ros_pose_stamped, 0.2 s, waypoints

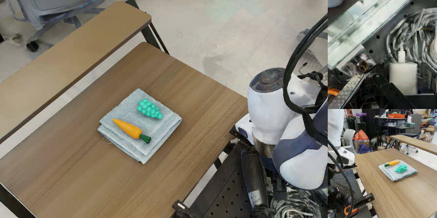R 194 -53 37, -34 -5 -94, -49 86 13, 57. Camera 211 359 780, 38 -44 -81, -76 -65 0
pose: {position: {x: 0.1941, y: -0.0529, z: 0.0369}, orientation: {x: 0.263, y: -0.949, z: -0.020, w: 0.172}}
gripper: {position: 0.0574}

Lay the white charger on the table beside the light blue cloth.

pose: {position: {x: 0.1932, y: -0.0524, z: 0.0357}, orientation: {x: 0.260, y: -0.950, z: -0.020, w: 0.172}}
gripper: {position: 0.0576}
